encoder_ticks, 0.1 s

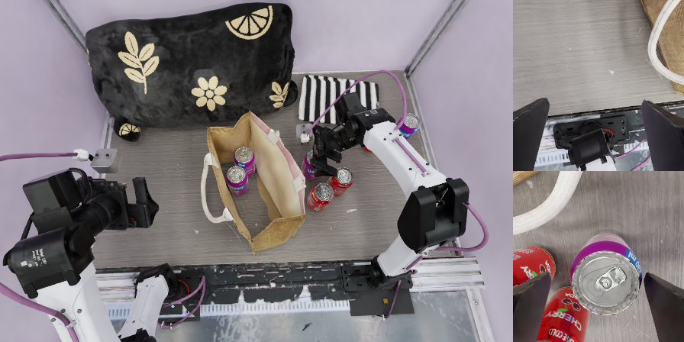R joints 13 104 84 -59 -36 -66, 339 -148 114, 1 60 -80, 99 -9 -6, 85. L joints 15 56 87 -85 18 13, 170 307 298, 62 -15 -77, -9 -99 12, 85. Camera -1 36 910, 37 0 -93, -4 -100 -2
2199,3233,3006,1376,1639,1292,85,2215,2684,3034,1083,2250,2191,85

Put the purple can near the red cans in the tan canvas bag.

2200,3245,2956,1458,1645,1291,86,2215,2684,3034,1083,2250,2191,86
